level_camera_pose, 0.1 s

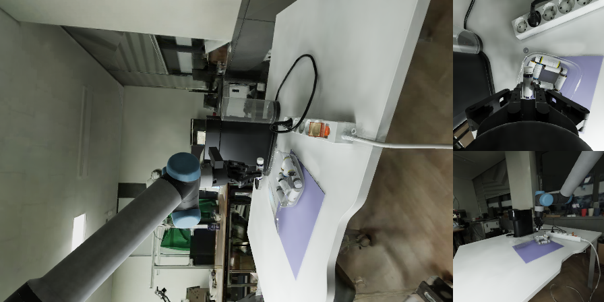R -733 185 253, -13 98 16, 61 20 -77, 22. Camera 309, -91 11 40, 12 99 0
R317546313487598516561520423022

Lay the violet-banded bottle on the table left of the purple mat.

R316544312487598516560521423000
